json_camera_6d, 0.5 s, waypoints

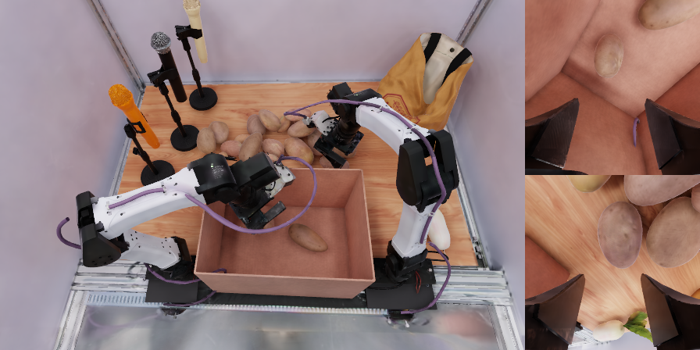R 245 -53 987, -11 41 90, 57 -71 40, 73. L -28 96 819, 33 27 91, 56 72 -41, 84. Camera 947, -5 -48 -88
{"right": {"position": [0.245, -0.053, 0.987], "rotation": [-0.810, -0.564, 0.158, 0.575, -0.714, 0.400], "gripper": 0.073}, "left": {"position": [-0.028, 0.096, 0.819], "rotation": [0.761, -0.643, -0.089, 0.558, 0.719, -0.415], "gripper": 0.084}}

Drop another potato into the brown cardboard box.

{"right": {"position": [0.232, -0.041, 1.052], "rotation": [-0.792, -0.610, 0.030, 0.578, -0.733, 0.358], "gripper": 0.073}, "left": {"position": [-0.028, 0.096, 0.819], "rotation": [0.761, -0.643, -0.089, 0.558, 0.719, -0.415], "gripper": 0.083}}
